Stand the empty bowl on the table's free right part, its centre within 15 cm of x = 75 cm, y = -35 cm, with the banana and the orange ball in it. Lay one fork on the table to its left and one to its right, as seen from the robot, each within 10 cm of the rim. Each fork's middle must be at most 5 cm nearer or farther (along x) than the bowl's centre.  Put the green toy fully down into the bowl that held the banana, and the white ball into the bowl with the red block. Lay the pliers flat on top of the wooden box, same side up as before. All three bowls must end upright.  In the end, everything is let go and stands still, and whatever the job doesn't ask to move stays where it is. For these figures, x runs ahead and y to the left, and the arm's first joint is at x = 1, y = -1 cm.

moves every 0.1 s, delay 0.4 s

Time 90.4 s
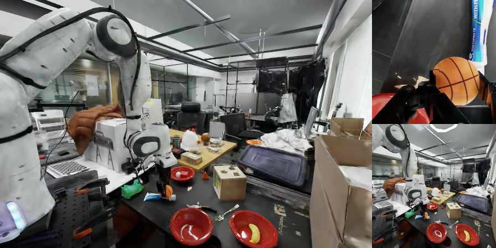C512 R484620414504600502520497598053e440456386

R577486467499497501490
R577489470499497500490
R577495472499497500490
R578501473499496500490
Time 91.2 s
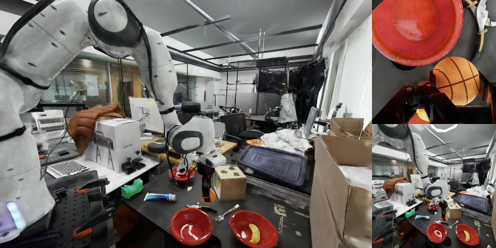C512 R532609392508600502520497598053e453460367

R561546485500497500490
R548555492500497500490
R530555501500497501490
R518552506500497501490
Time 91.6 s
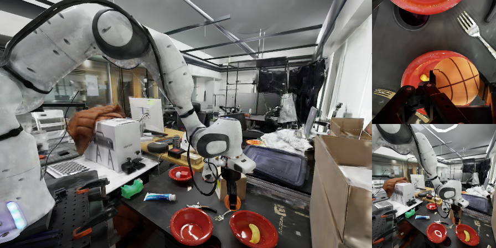C512 R554611381509600502520497598053e461471362

R510539509500497501490
R507528509500497501490
R505516508500497501490
R504508507500497501490
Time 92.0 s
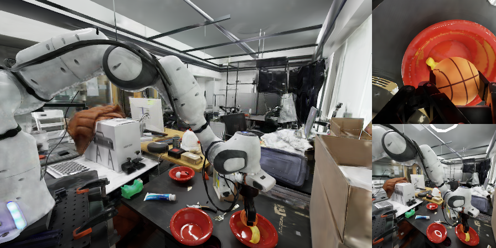C512 R565625377509600502520497598053e466488359

R502504507499497502490
R500503506499497502490
R499504506499497502521
R498505506499497502521
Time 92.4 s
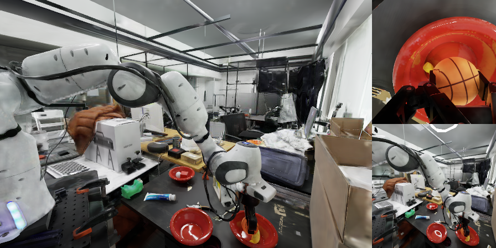C512 R566631378510600502520496598053e467496359

R498505505500497501521
R499503504500498500513
R499502502
hold
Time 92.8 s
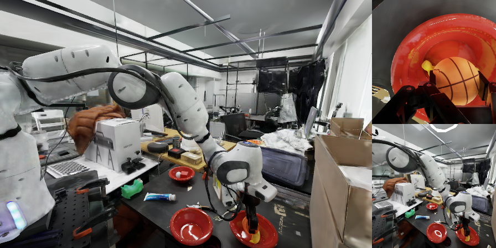C512 R567631378509600502519497598061e467497359

hold
hold
hold
hold
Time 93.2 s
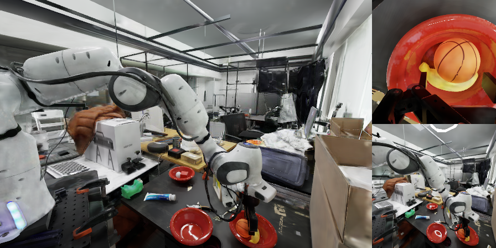C512 R566632379508600502517497598074e467498359

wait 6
R496485501
R490471503
R467464513499495501500
R445461523499491502500
R423468532498486503500
R409475536498483503500
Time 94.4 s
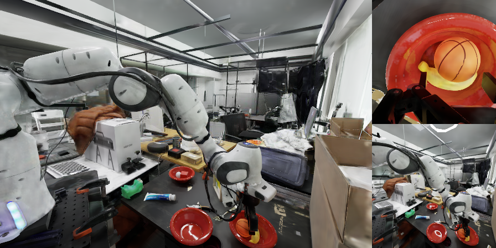C512 R567630380509600502517496599074e467495360

R402482537498482503500
R400485536498481503500
R400486535498481503504
R403486535499481503500
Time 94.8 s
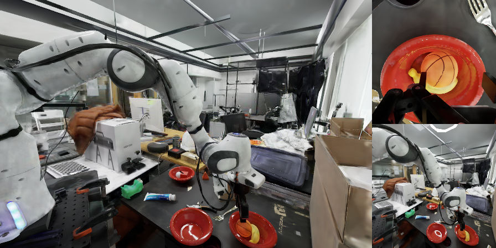C512 R554623389509600502506497600074e463482364

R405485535499480503505
R407485535499480502500
R409485535499480502500
R410486536499481502500
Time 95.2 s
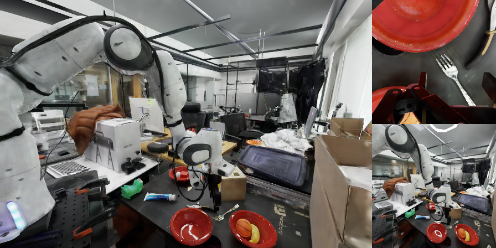C512 R528622401507600502488499599078e457469372

R408486537499480501500
R407486538499480501500
R406487538499480501500
R407487538498480501500
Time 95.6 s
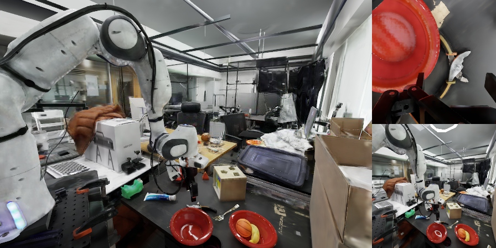C512 R502621413504600502469499595080e449462379

R409487538498481501505
R410487538498481501505
R411488538499481500500
R412489538499481500500
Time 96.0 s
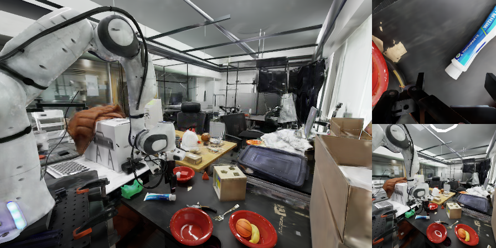C512 R475620427502600502449499586080e438457389

R419494534499483500500
R426497531499485500500
R448505521499489500500
R466512512499492500500
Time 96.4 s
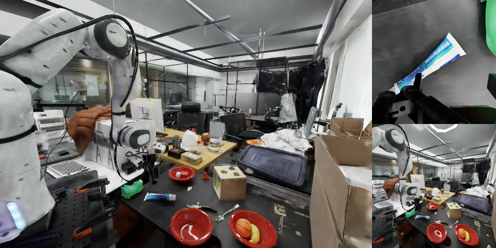C512 R447618440500600501432499573085e424454398

R490516502499496500500
R506518496
R510512497
R507505500500501500500
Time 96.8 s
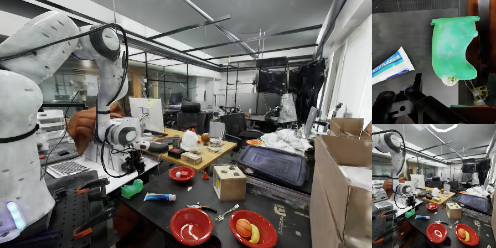C512 R427619449500600500421499562085e414454404

R503501502
R500499504
R499500503
R499500502
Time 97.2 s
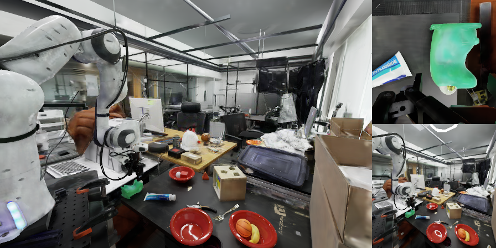C512 R429622447500600499421501562085e413456406

hold
hold
hold
hold
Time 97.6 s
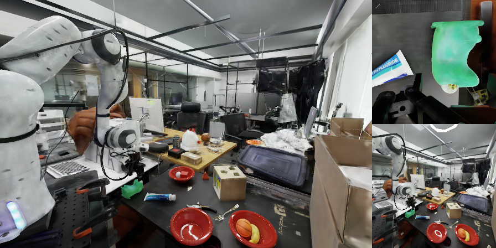C512 R429622448501600500421501562085e414456406

R498500501
R497500501
R497500500
hold
hold
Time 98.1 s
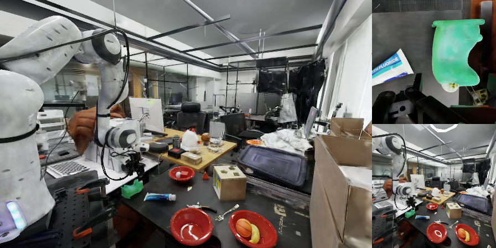C512 R430622448500600500421500562085e414456406

hold
hold
hold
R500516497500499500500
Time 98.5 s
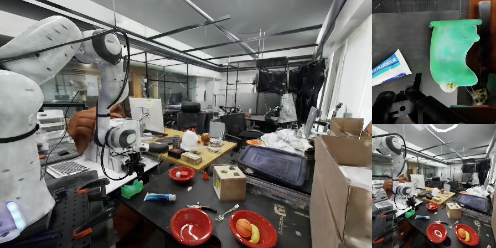C512 R429622448500600500422500562085e415457406

R499531496500498500500
R500542497
R501547500
R503540502
R505531504502498499500
R506519505502498498500
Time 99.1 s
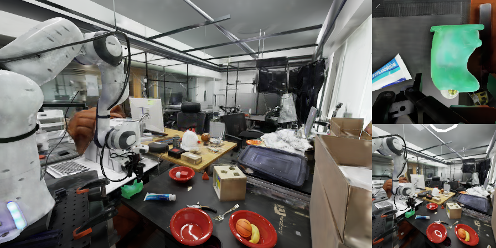C512 R428627446499600498421500562085e415460408

R506509506502498498500
R506504505502498498500
R506501504502498498500
R505501503502498498500
